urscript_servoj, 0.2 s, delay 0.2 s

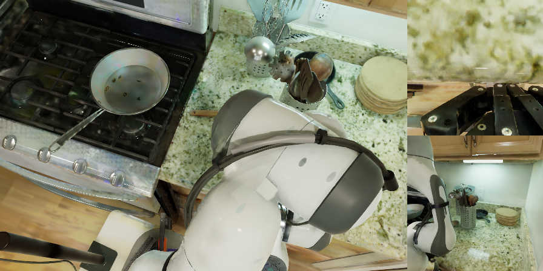R joints -7 29 -15 -159 150 140 6, 295 -112 -80, 50 4 -86, 8 -100 0, 0. Camera 43 -2 964, 39 16 -91, 39 -92 0
servoj([-0.1235, 0.5050, -0.2580, -2.7706, 2.6210, 2.4453, 0.1013])
rq_move(255)

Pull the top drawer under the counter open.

servoj([-0.1246, 0.5618, -0.2471, -2.7399, 2.6360, 2.4212, 0.1038])
